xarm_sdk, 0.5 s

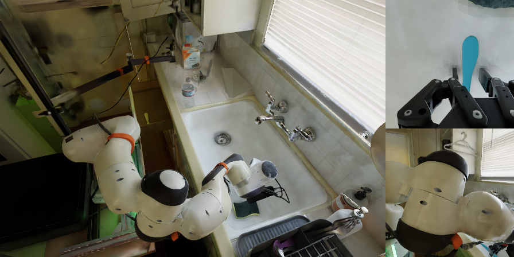R 560 -101 13, -2 32 -95, -100 -5 1, 36. Camera 179 -520 1008, 18 65 -74, 96 -27 0
arm.set_servo_cartesian([560.5, -100.9, 13.2, 179.7, 18.9, -87.2])
arm.set_gripper_position(360)

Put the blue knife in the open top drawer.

arm.set_servo_cartesian([560.7, -103.0, 14.4, 179.7, 18.2, -87.0])
arm.set_gripper_position(1)
